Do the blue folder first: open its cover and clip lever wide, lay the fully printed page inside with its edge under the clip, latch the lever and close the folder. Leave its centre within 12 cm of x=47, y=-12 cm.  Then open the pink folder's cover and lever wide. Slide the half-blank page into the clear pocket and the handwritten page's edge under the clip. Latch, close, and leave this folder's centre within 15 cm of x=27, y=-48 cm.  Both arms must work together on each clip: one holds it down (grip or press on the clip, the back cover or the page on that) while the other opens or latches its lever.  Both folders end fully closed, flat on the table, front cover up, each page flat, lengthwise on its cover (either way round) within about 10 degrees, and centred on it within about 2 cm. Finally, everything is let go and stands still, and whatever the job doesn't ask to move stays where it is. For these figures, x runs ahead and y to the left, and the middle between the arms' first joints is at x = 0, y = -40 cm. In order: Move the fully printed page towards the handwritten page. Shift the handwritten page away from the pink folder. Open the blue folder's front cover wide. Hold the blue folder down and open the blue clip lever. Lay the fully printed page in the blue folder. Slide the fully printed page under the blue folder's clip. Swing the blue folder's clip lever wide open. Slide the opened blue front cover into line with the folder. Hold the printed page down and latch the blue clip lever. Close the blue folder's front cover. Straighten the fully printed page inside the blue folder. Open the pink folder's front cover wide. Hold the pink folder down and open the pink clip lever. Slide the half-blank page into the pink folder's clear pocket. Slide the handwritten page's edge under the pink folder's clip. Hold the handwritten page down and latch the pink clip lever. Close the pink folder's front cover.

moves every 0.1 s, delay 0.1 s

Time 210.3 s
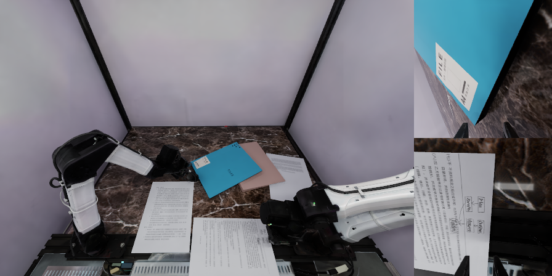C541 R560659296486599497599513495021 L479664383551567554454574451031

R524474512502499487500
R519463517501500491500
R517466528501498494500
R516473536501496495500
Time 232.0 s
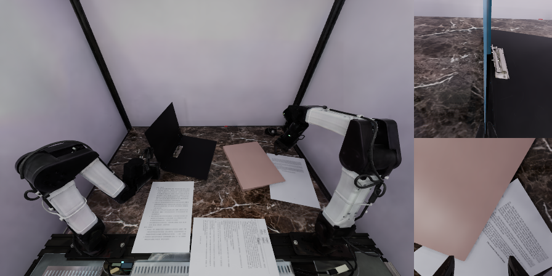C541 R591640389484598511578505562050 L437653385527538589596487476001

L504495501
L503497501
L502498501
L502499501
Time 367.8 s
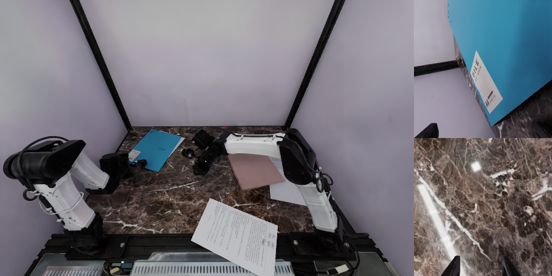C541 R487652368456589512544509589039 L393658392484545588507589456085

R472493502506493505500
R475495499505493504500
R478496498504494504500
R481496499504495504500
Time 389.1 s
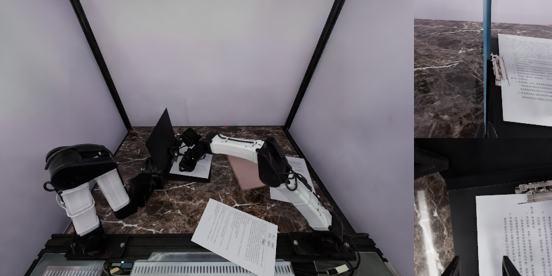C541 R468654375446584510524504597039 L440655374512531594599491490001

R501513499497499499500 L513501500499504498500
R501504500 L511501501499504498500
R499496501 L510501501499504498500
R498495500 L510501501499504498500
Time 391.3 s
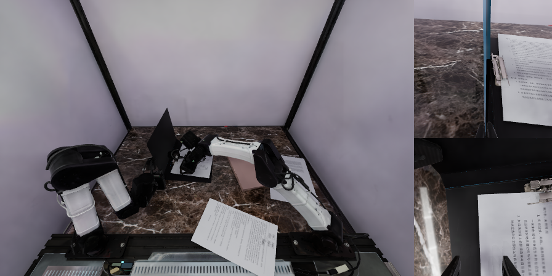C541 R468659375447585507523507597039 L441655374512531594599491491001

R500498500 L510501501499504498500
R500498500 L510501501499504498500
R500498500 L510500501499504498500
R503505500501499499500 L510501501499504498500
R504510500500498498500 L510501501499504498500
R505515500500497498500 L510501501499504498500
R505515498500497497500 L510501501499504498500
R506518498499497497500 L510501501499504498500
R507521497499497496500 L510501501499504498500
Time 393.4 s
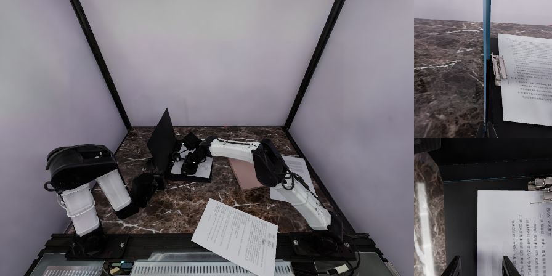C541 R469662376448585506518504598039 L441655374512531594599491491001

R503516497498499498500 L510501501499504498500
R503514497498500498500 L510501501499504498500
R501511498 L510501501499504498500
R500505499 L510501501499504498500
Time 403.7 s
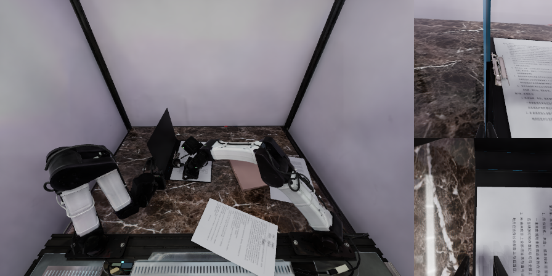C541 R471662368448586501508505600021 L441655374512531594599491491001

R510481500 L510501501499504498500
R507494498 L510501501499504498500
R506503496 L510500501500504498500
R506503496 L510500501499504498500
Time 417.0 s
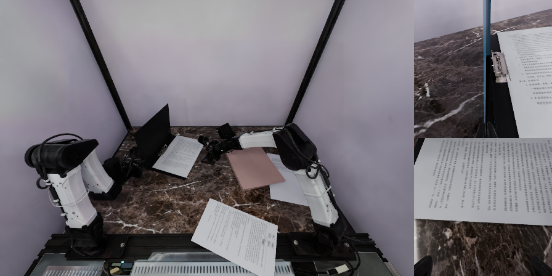C541 R496657399428567516528507596092 L414655391528532591594511467001

L499501497
L499501497
L499501497
L498501497
R495506503501502500500 L498501497
R490513505 L499501497
R490513506501503500500 L499501497
R488513507501504500500 L498501497
R487508506502504501500 L498501497
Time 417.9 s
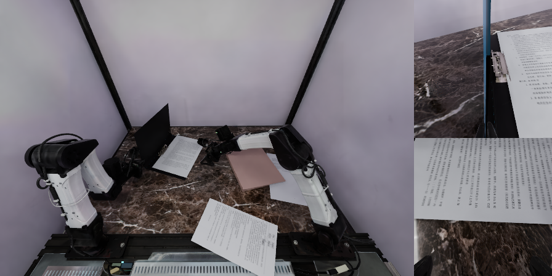C541 R495662399429568516529509595092 L414655391528532591594511467001

R485503508504504502500 L499501497
R487502508504504502500 L499501497
R490503507504503501500 L498501497
R491503506503503501500 L499501497
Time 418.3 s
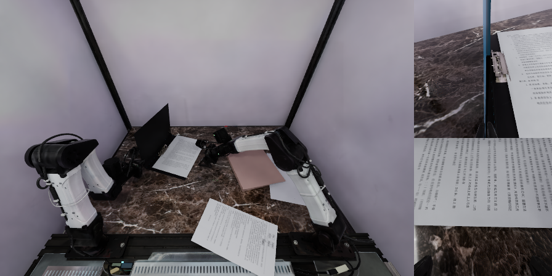C541 R492666400429568517531509595092 L414655391528532591594511467001

R492503506503502501500 L498501497
R492503505503502501500 L498501497
R492503504503502501500 L498501497
R494503502503501501500 L499501497
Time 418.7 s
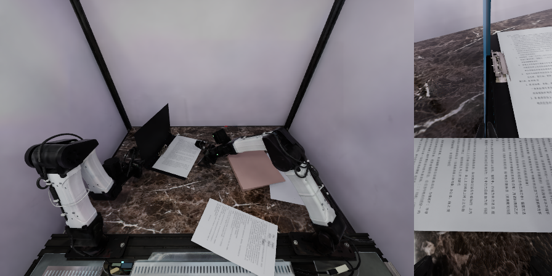C541 R491667401429568518532508594092 L414655391528532591594511467001

R496503501 L499501497
R497503501 L499501497
R497503500 L498501497
R497502500 L499501497
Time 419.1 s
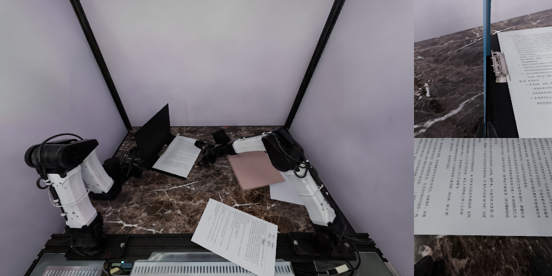C541 R491667402428567519532508594092 L414655391528532591594511467001

R498502499 L499501497
R498502499 L498501497
R500502499 L499501497
R501502500 L499501497
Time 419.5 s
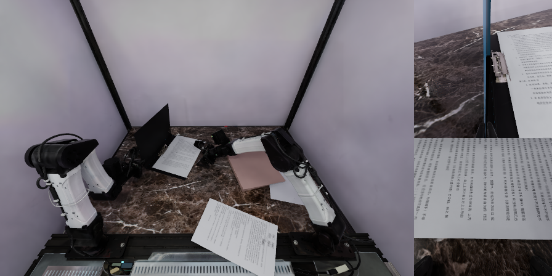C541 R490667402428566520532506594092 L414655391528532591594511467001

R502502500 L499501497
R502502500 L498501497
R501502499 L498501497
R502502499 L499501497
R502502499 L499501497
R501502499 L499501497
R501502499 L498501497
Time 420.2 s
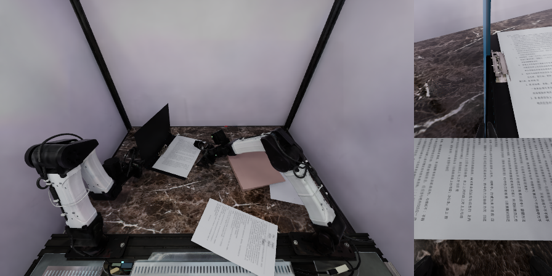C541 R489667402428566521533506594092 L414655391528532591594511467001

R502502499 L498501497
R502502499 L499501497
R502502499 L499501497
R502502499 L499501497
R501501499 L499501497
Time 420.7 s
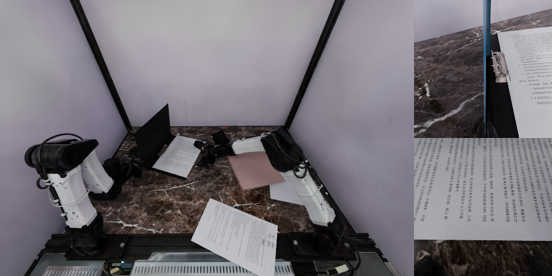C541 R489667402428566521533506594092 L414655391528532591594511467001

R501502499 L498501497
R502502499 L498501497
R501501499 L498501497
R501502499 L499501497
R501504499 L499501497
R501507499 L498501497
R501509499 L499501497
R501511499 L499501497
R501514499 L499501497
R501516499 L498501497
R502519499 L498501497
R502521498 L499501497
R503521497497500498500 L499501497
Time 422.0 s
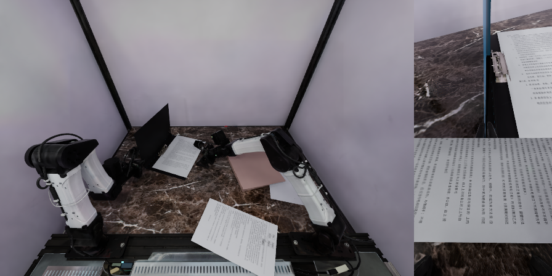C541 R489667402427565522532505594092 L414655391528532591594511467001

R504521496497501497500 L498501497
R500500500500500500500 L498501497
L499501497
L499501497
L499501497
R500503500 L498501497
R500506500 L498501497
R500508500 L499501497
R500510500 L499501497
R500513500 L499501497
R500515500 L498501497
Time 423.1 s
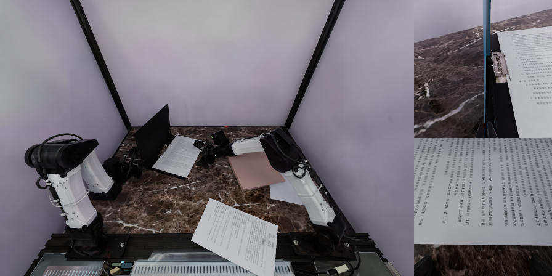C541 R488667403426564522532505594092 L414655391528532591594511467001

R500517500 L498501497
R501520499 L499501497
R500500500500500500500 L499501497
R500500500 L499501497
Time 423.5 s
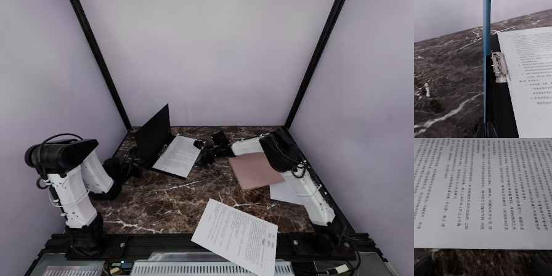C541 R488667403425562522532505595092 L414655391528532591594511467001

L499501497
R501500500 L498501497
R501499500 L498501497
L499501497
R499498500 L499501497
R497498501 L498501497
R496498502 L498501497
R494498502 L498501497
R491498503 L499501497
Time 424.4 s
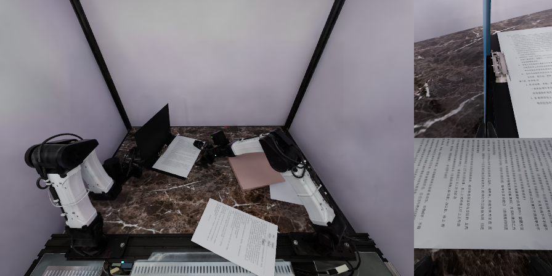C541 R488667403425563522532505594092 L414655391528532591594511467001

R490498504 L499501497
R488498503 L499501497
R488498503 L498501497
R488498502 L498501497
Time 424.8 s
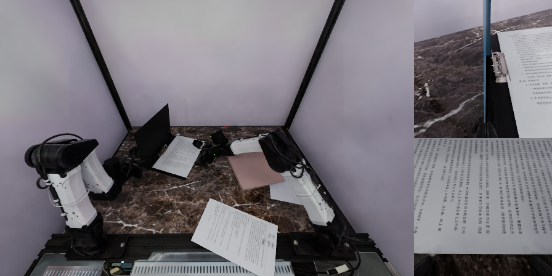C541 R487667404426564522533505594092 L414655391528532591594511467001

R487498502 L499501497
R487498501 L499501497
R487498501 L499501497
R489498501 L499501497
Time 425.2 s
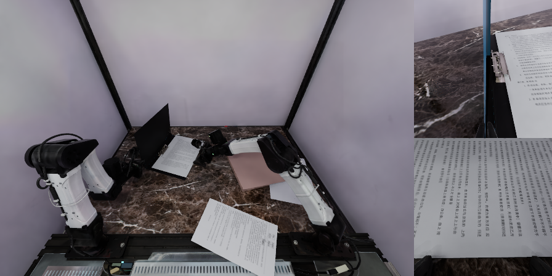C541 R485667405426564522533505594092 L414655391528532591594511467001

R491498500 L498501497
R492498500 L498501497
R492498499 L499501497
R492498500 L499501497
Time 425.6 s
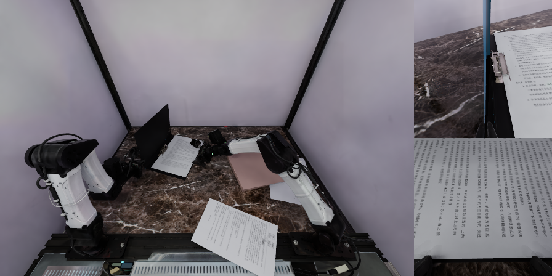C541 R484667405426564522533505594092 L414655391528532591594511467001

R493498500 L498501497
R493498499 L498501497
R500500500500500500500 L499501497
L499501497
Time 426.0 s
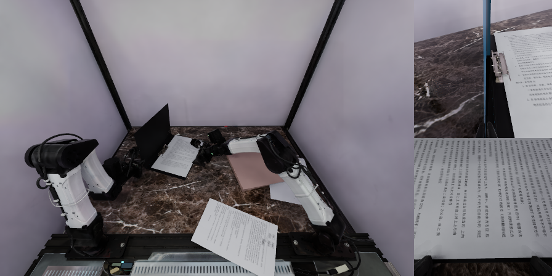C541 R484667405427564522533506594092 L414655391528532591594511467001

L499501497
L499501497
L498498498501499499500
L498495499502498500500
L498494499503498500500
L497491500504498500500
L497488501505498500500
L497487501506498500500
L497484502507498500500
L500500500500500500500
hold
L500499500
L500497501
L499497501
L499496501
L499495502
L498494502
L498493503
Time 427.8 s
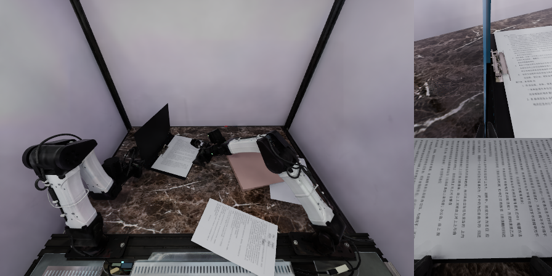C541 R484667405427564522533506594092 L414655391528533590594510467001

L498492503
L498493503
L498493503
L499493503
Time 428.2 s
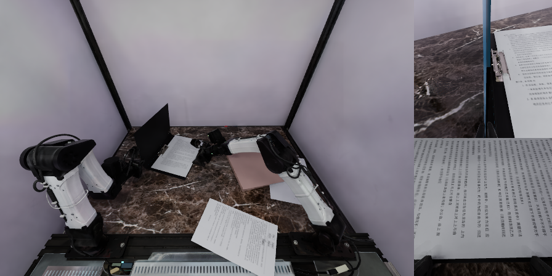C541 R484667405427564522533506594092 L414655391528533590594510467001

L499493503
R506499498 L499493503
R511498496 L499493503
R518493494 L499494503
R524487492 L499494503
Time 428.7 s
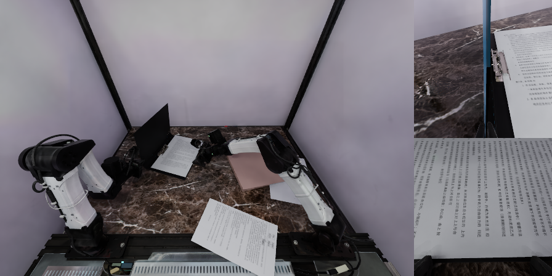C541 R484667405426563522533505594092 L414655391528534590594510467001

R531475490 L499494503
R534464491 L500494503
R535452493 L501495503
R535441498 L501495502
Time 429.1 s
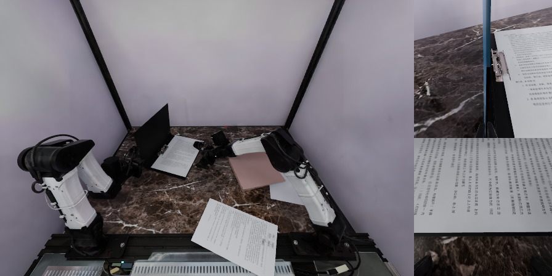C541 R490667399428566520533507594092 L414655391528534590594510467001

R525443503503500503500 L500495502
R514450505505498505500 L500495502
R507463504505498505500 L500495502
R505473502504497504500 L500495502
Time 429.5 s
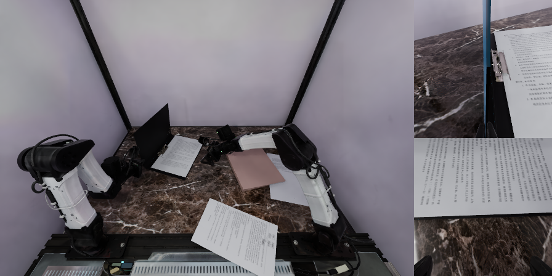C541 R496659399429567521535508593092 L414655391528534590594510467001

R505474503504498503500 L500495502
R504472504504498504500 L500495502
R503472505505498504500 L500495502
R503475505504499504500 L500495502
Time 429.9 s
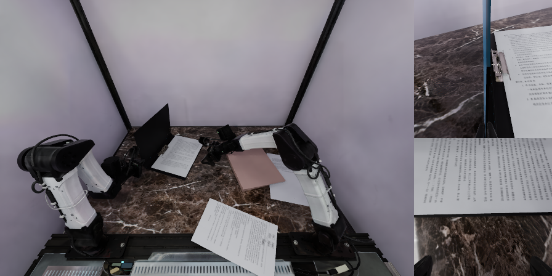C541 R497658399429567520534508594092 L414655391529534590594510466001

R501484503503499503500 L499496502
R500496500 L499496502
R499506498 L500497502
R499507499 L500497502
